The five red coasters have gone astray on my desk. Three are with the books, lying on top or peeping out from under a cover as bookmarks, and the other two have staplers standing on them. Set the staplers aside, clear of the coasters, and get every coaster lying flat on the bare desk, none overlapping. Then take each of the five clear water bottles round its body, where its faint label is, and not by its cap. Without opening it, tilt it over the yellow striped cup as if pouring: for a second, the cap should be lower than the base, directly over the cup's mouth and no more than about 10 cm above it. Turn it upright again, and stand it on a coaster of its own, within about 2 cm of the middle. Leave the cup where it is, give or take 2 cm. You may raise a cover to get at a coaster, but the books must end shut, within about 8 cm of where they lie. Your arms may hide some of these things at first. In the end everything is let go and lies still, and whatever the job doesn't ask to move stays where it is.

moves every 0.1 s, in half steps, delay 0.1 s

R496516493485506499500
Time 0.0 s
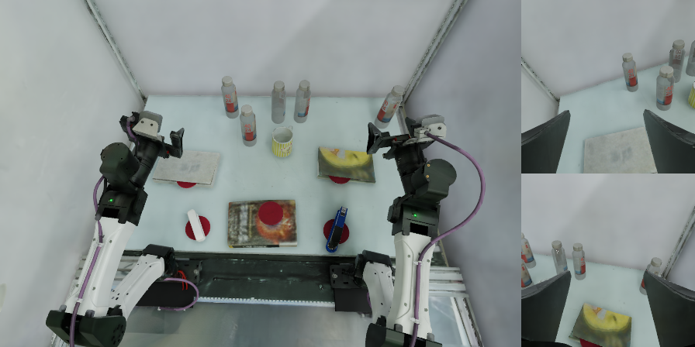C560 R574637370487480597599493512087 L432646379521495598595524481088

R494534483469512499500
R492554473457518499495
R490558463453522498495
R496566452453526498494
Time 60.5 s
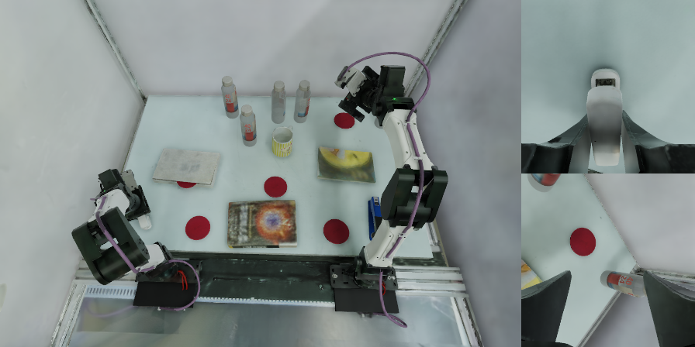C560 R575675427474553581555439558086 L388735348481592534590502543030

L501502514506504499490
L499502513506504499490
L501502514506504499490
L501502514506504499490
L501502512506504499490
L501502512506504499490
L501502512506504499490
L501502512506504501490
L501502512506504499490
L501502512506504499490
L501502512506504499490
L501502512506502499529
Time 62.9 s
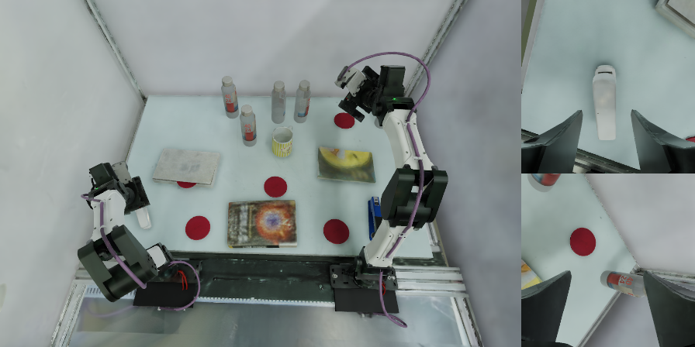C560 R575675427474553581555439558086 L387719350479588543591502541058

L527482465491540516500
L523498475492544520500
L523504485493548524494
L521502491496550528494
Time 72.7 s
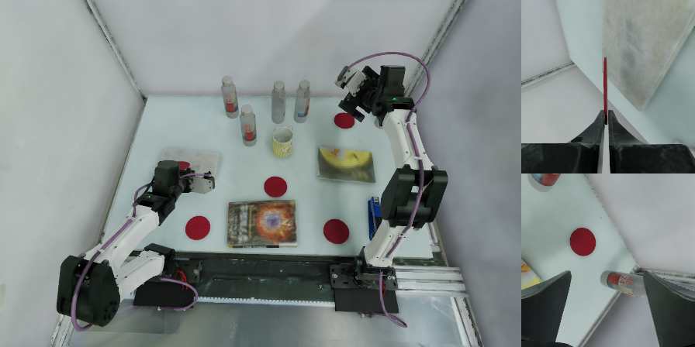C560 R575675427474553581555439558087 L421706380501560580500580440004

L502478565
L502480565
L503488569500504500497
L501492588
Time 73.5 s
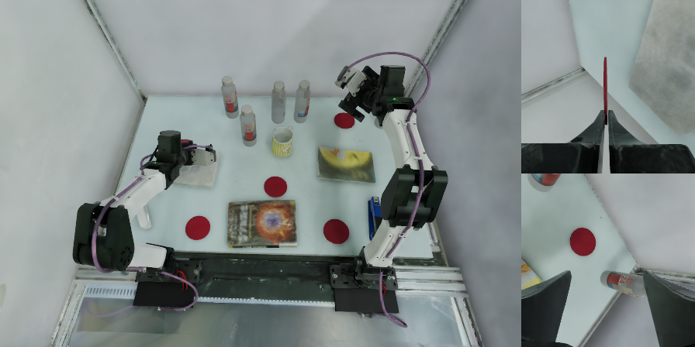C560 R575675427474553581555439558087 L420702402500560580500580440004

L500510566
L502512565
L502516567
L502520585500502498497
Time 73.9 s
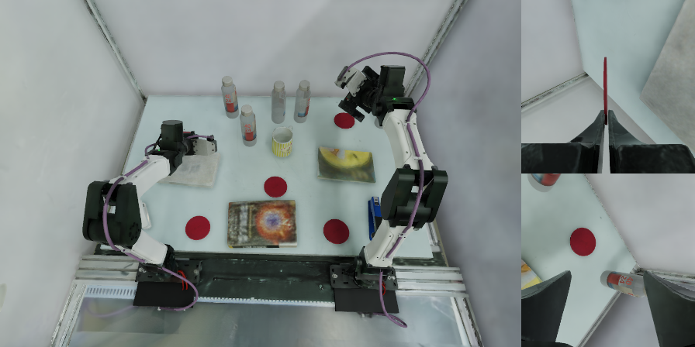C560 R575675427474553581555439558087 L420704413500560580500580440004

L500528592
L501530590
L501528588
L501528588
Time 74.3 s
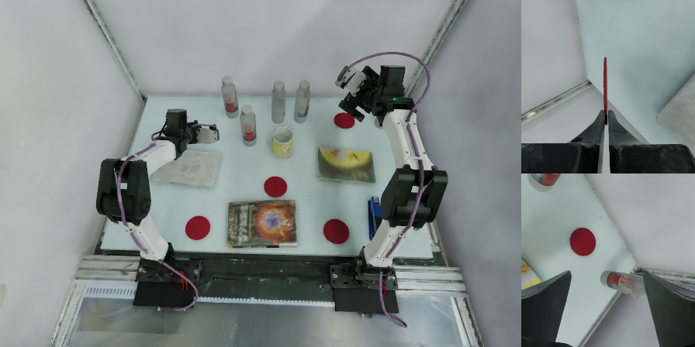C560 R575675427474553581555439558087 L420708428500561579501579439004

L499530588
L499534588498502498497
L497546580494502499497
L497558572490502500497
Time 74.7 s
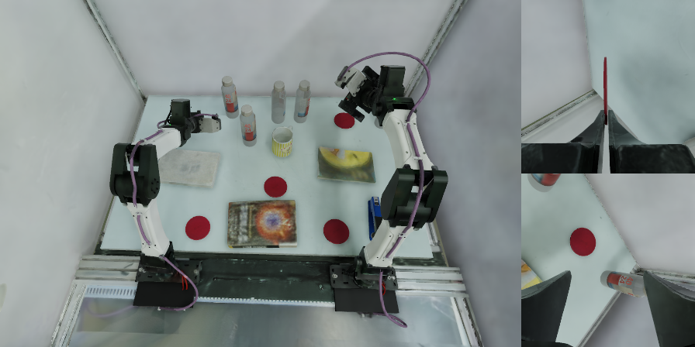C560 R575675427474553581555439558087 L420711441500559580501580441004

L495568554485502499497
L497578525485502499497
L498582500487502499497
L499562488490502500497
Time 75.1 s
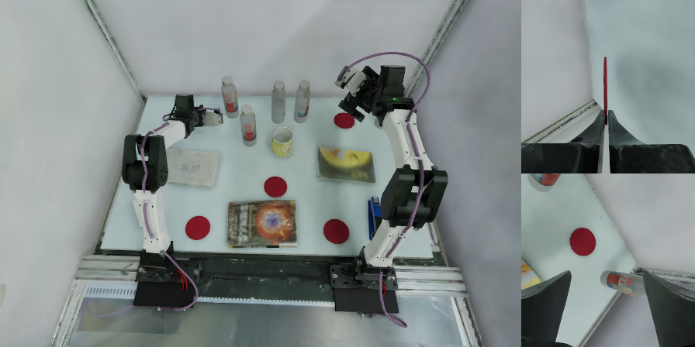C560 R575675427474553581555439558087 L419718451499561579502579439004

L500558482494502499514
L501560477494502499505
L500564473494502499500
L501556477494502499500
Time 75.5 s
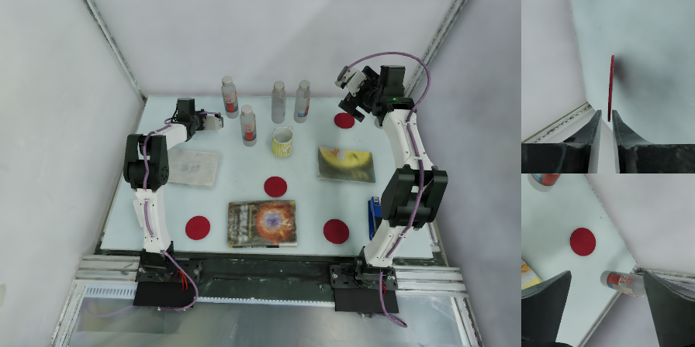C560 R575675427474553581555439558087 L419723450499562579502579438009

L500550482494502499500
L501548484494502499500
L501552484494502499500
L502558479492502500500
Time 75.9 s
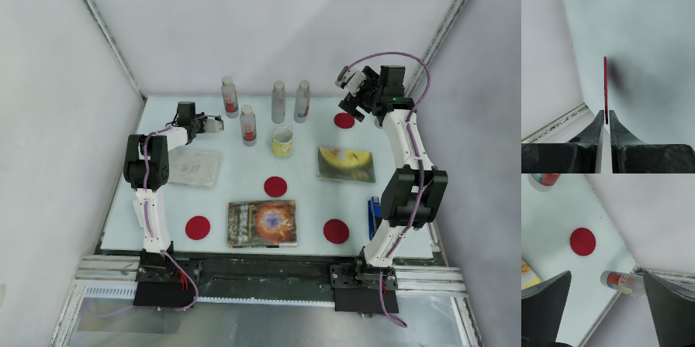C560 R575675427474553581555439558087 L419725449499561579502579439006

L502560479492502500500
L501558477492502500500
L502550481492502500500
L500548482490502500500
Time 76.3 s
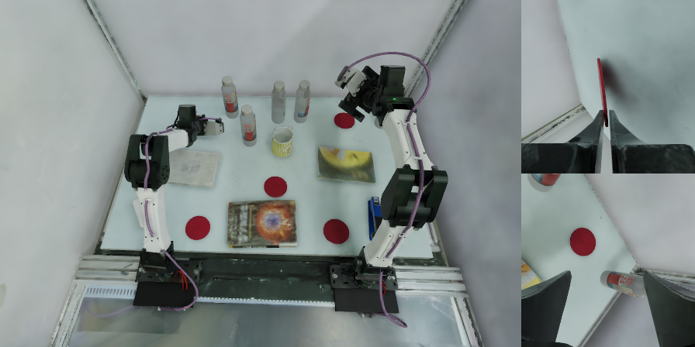C560 R575675427474553581555439558087 L419728449499560580502580440006

L502546481490502500500
L500546480488502501500
L502546479488502501500
L500546480488502501500
L500544480488502501500
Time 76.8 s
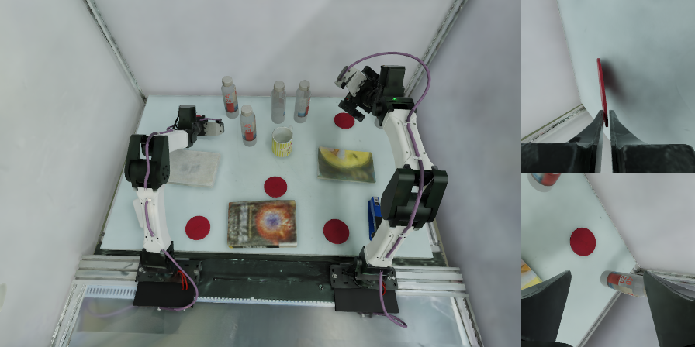C560 R575675427474553580555439558087 L419728449499560580502580440006

L500542482490502500500
L501536484490502500500
L501530485489502498500
L502524489491502498500
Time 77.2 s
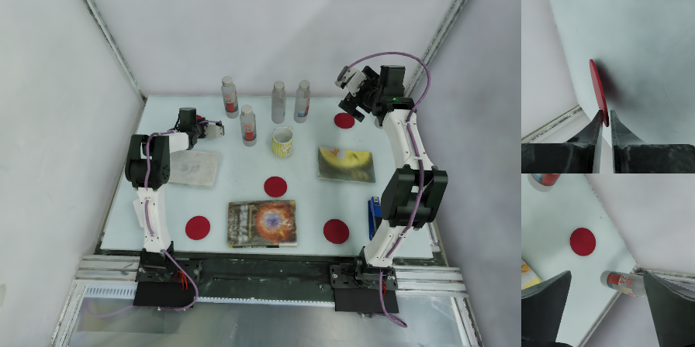C560 R575675427474553580555439558087 L419731448499561579501580439009

L502520489491502498500
L502518489491502498500
L502518491494502499500
L502516491494502499500
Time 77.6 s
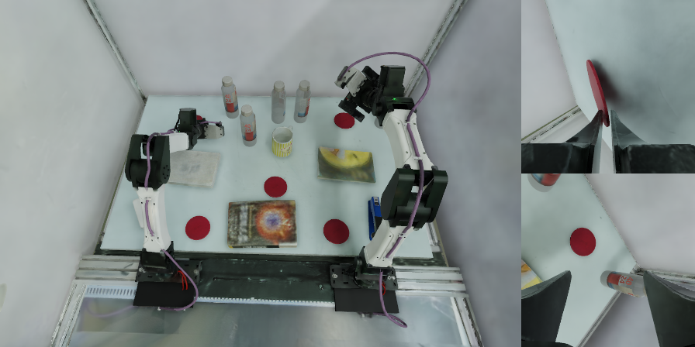C560 R575675427474553580555439558087 L419731448500561579501579439009

L502514491494500499500
L503512493
L503510493
L501508494
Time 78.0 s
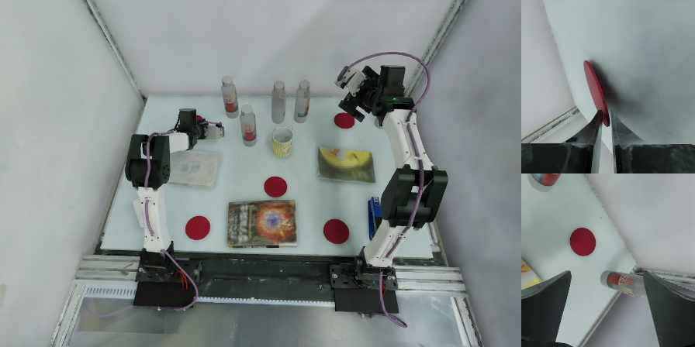C560 R575675427474553580555439558087 L419732447500562578501578438010

L501506496
L501506496
L502504498
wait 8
L499494478500500500510
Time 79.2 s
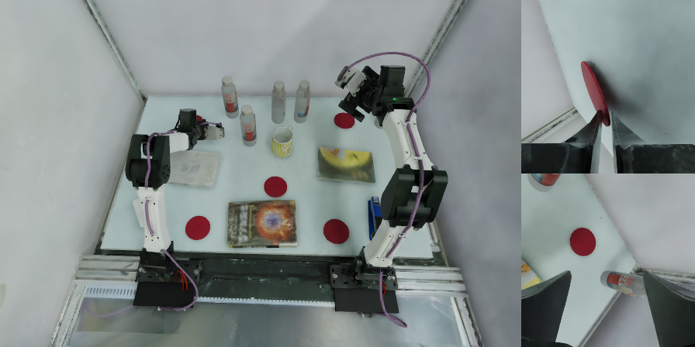C560 R575675427474553580555439558087 L419733447500563578501578437010

L499488459500500500510
L500452455503498497511
L499416459505496493505
L502410473506492478514
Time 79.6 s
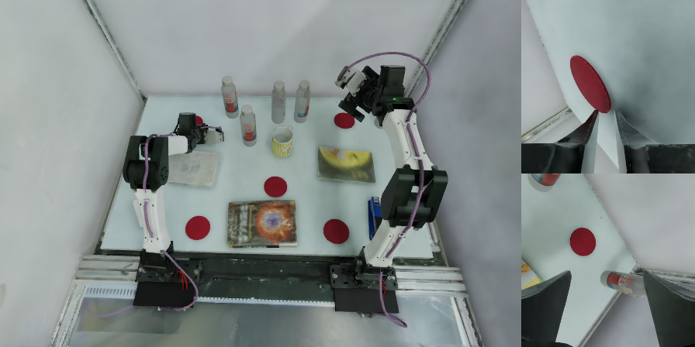C560 R575675427474553580555439558087 L419734439501568573502573432021

L508408488511488465512
L516400501519484455519
L522398507521482448511
L528390508525482445517
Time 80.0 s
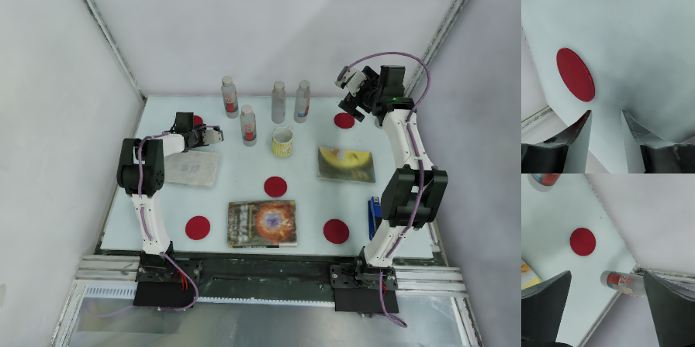C560 R575675427474553580555439558087 L421732433508573568519566427042

L535388509527482445511
L548378506529482445517
L560372503531482444510
L573370498533482446516
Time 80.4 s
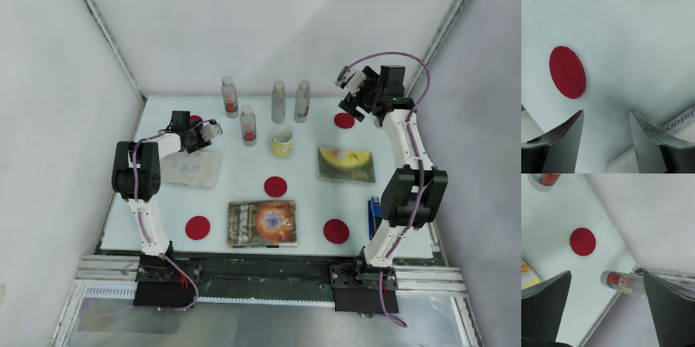C560 R575675427474553580555439558087 L426729428517572567542556429060

L581370497534482448510
L581376505536488457507
L587380506534490460510
L586378508537488461509
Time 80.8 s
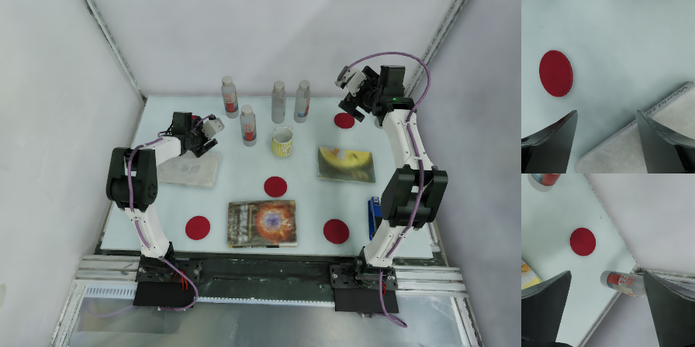C560 R575675427474553580555439558087 L436725421525569568559545433072

L587376504536486459507
L593370502538486459508
L566368522544488468507
L564360529548484465505
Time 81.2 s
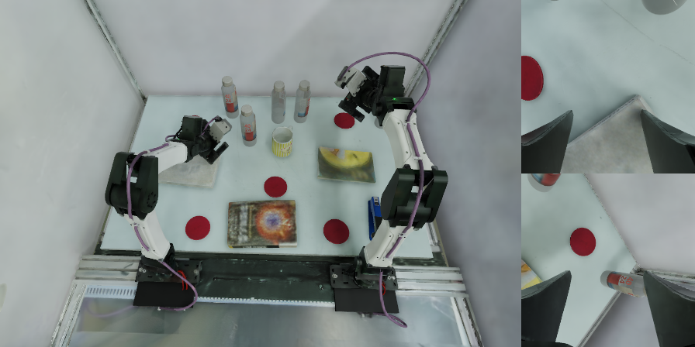C560 R575675427474553580555439558087 L447724414530569565568533434083

L540364544550486475500
L546362541551486472500
L535364548553490478500
L526366552551490483500
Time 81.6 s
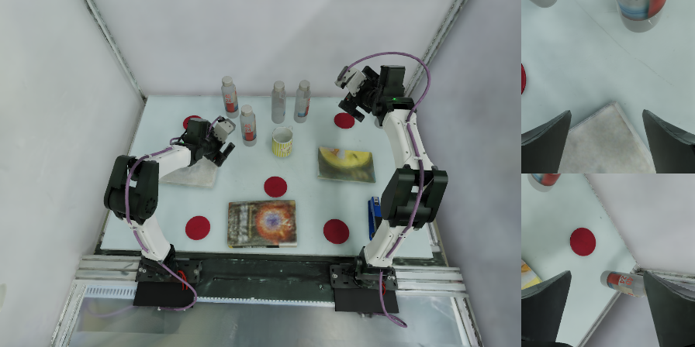C560 R575675427474553580555439558087 L454723410534567566574524438085

L515368558553492489500
L535362548552488476500
L535362548553490478500
L533362548553492480500
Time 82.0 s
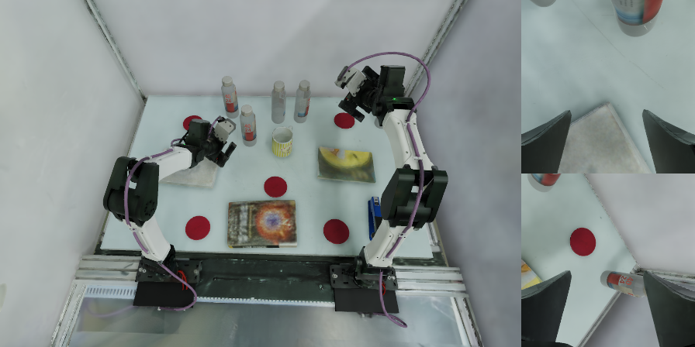C560 R575675427474553580555439558087 L456722408534566567578521441085

L521364557554494486500
L531362549555490478500
L529366549553490478500
L538368541550490475500
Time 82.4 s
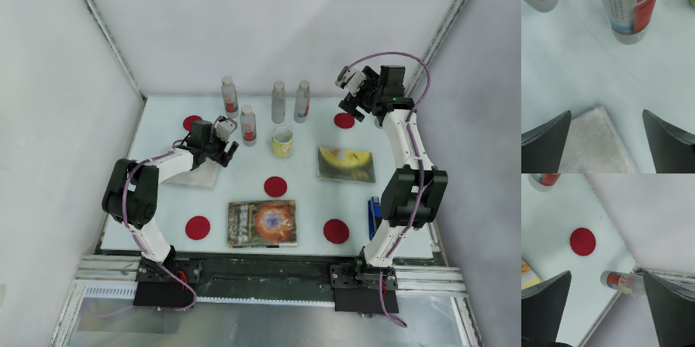C560 R575675427474553580555439558087 L458719408535563569580519443085

L543378538547488469500
L544388531544486466500
L545390527541484464500
L542384532544486466500
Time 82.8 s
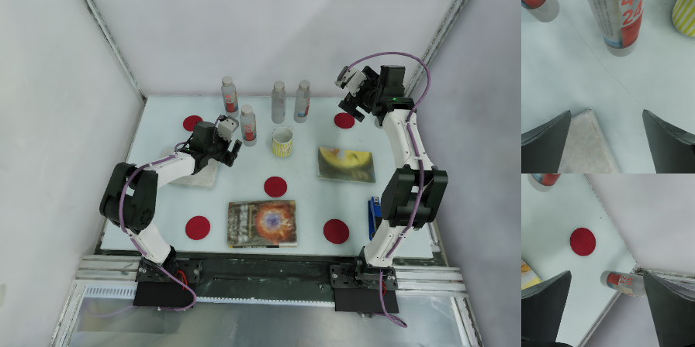C560 R575675427474553580555439558087 L463717406536559572584512447085

L536380535544486466500
L531380538546486467500
L528384537544486468500
L530386536544488468500
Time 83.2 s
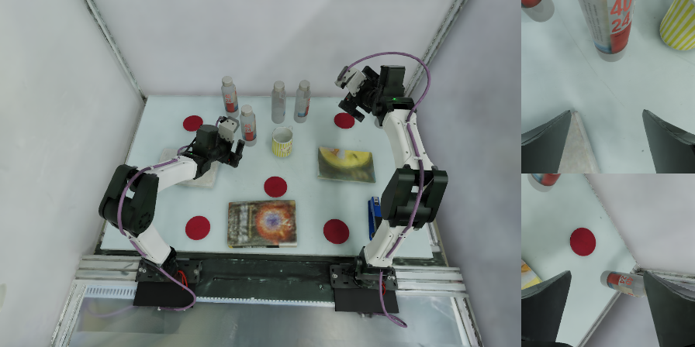C560 R575675427474553580555439558087 L466716405537555575588506452085

L530384534544488468500
L528384535545488470500
L523384538544490474500
L517384541544492478500
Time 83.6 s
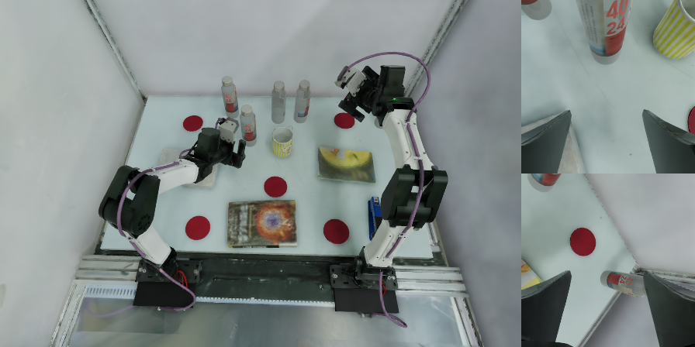C560 R575675427474553580555439558087 L469715404538552577590500456085

L513386542543494482500
L511388541544496484500
L511390541544496486500
L512396538542498487500
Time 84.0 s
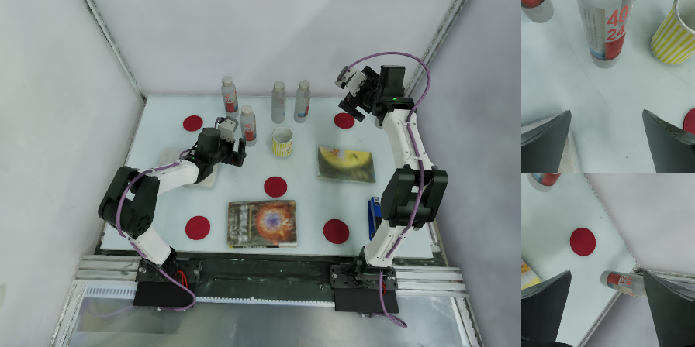C560 R575675427474553580555439558087 L469711405537548579591498458085

L512416534534498488500
L510444527525500493500
L509464521519500494500
L508472517516500497500
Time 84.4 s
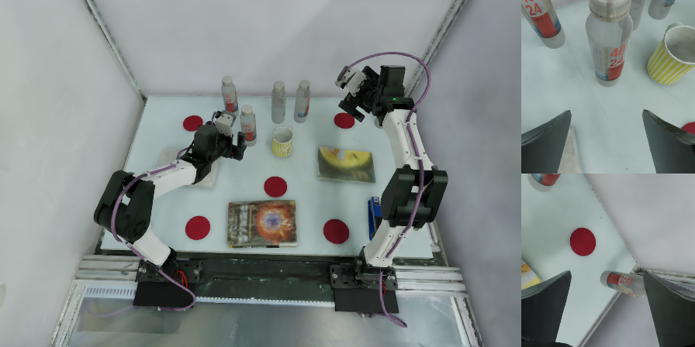C560 R575675427474553580555439558087 L470704408538538584591499459085

L507478513512502497500
L504490507506502499500
L501498504
hold
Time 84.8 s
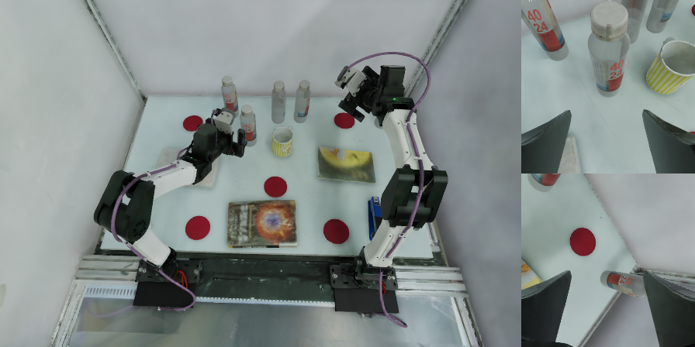C560 R575675427474553580555439558087 L471700409538533586591500459085

L500506500
L500506500
L500506500
L500506500
L500506500
L500506500
L500506500
L500506500
L514518526
L525528550
L530530561
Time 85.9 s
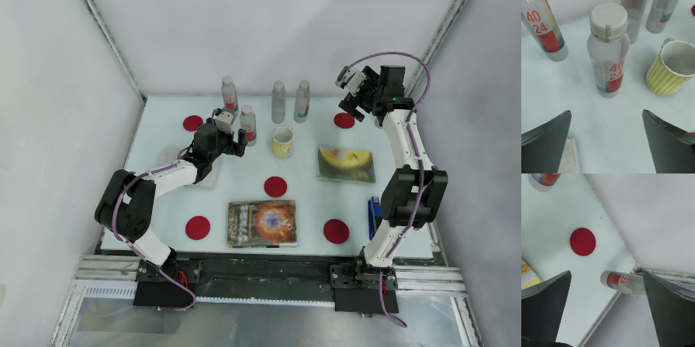C560 R575675427474553580555439558087 L472703412538534586591500459085

L533522567
L532506565507500496500
L530490561511500495500
L526486556511500495500
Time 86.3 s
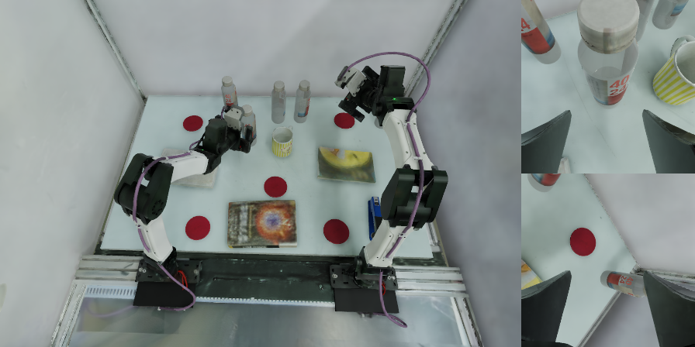C560 R575675427474553580555439558087 L477710421538537585591500459085

L522486546509500496500
L522482542509500496500
L515482533507500496500
L514484528505498497500
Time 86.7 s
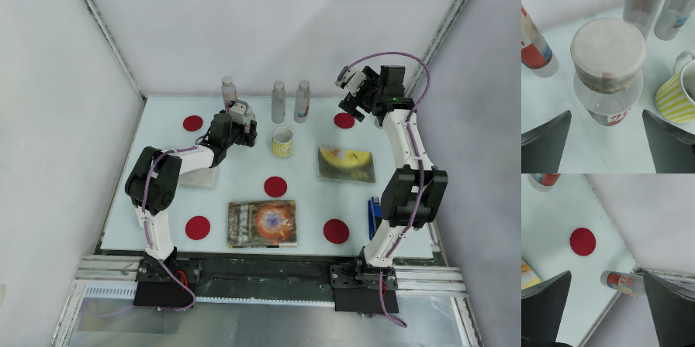C560 R575675427474553580555439558087 L479711427538535585591500459085

L511486524505500497500
L511488524
L511494520
L511494520
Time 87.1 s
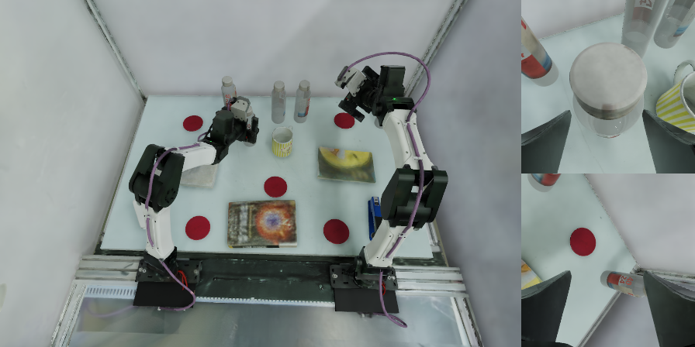C560 R575675427474553580555439558087 L481710430539534586591500459085

L511494520
L508492517
L504496509
L503498503
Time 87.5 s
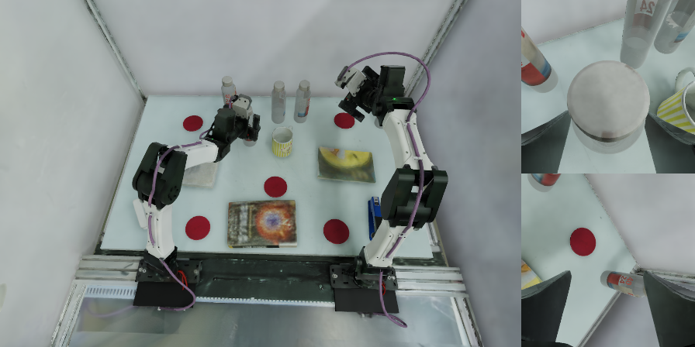C560 R575675427474553580555439558087 L482709433539533586591500459085

hold
hold
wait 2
L500498502500498500460
L500498500500498500460
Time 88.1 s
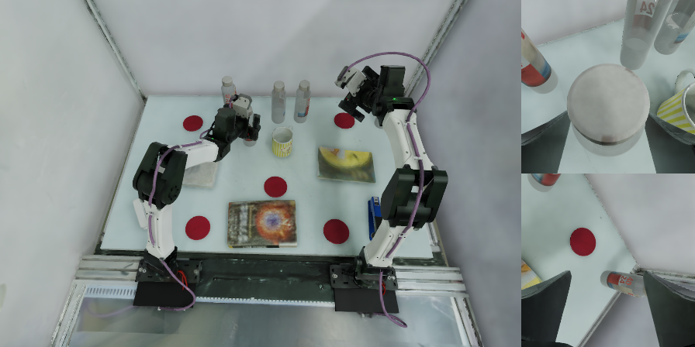C560 R575675427474553580555439558087 L482709433539533586591500459080

L500500500500498500460
L500500500500498500474
L500500500500498500474
L500500500500498500474
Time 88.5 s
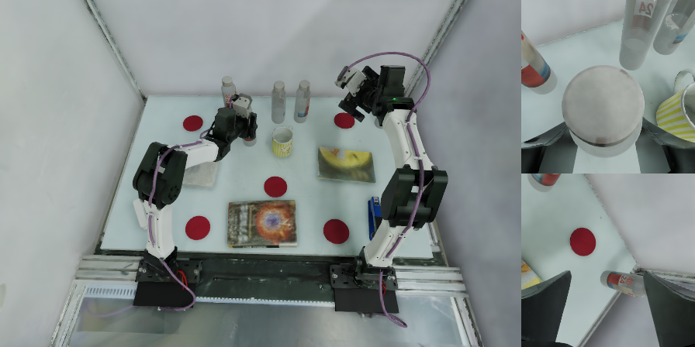C560 R575675427474553580555439558087 L482709433539533586591500458057

L500462500
L500426500
L500390498
L499356496
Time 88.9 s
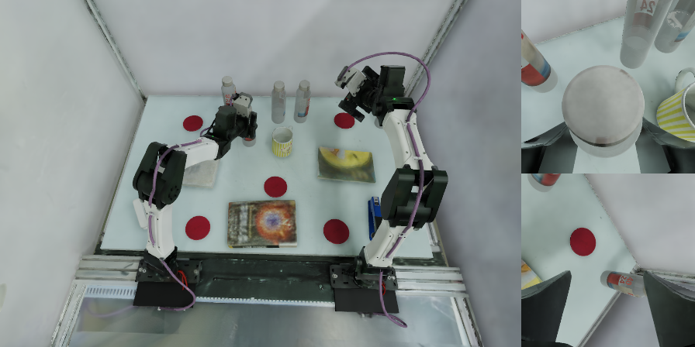C560 R575675427474553580555439558087 L482709433538537585591500459057

L499358496511500495490
L505346497520504500490
L509348496528508504490
L516376497532514516490
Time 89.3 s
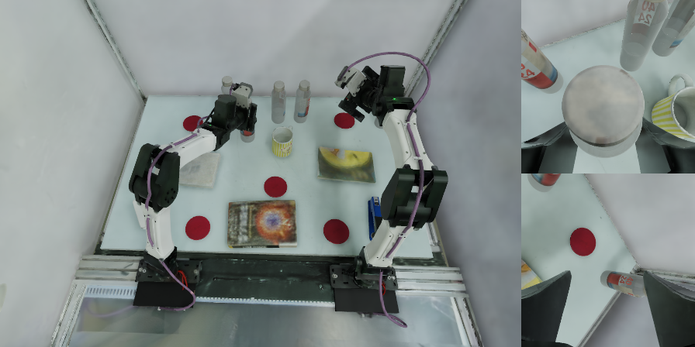C560 R575675427474553580555439558087 L482700433537540584591501459057

L522392497537520527490
L524406499540522532490
L527410502543522536490
L530412508547522537490
